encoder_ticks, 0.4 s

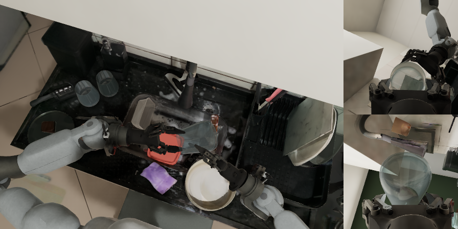R joints 39 12 -101 120 143 -17 -52, 370 -35 327, 22 93 31, 27 24 -93, 89. L joints 29 -21 13 -125 -7 -29 9, 369 -2 335, 20 -97 13, -37 -20 -91, 79. Camera 127 -51 1164, 35 13 -93, 34 -94 0
2494,2187,893,3411,3674,1857,1459,89,2377,1810,2193,622,1971,1723,2155,79

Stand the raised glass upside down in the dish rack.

2494,2219,901,3417,3697,1877,1472,50,2377,1810,2193,623,1971,1723,2155,50
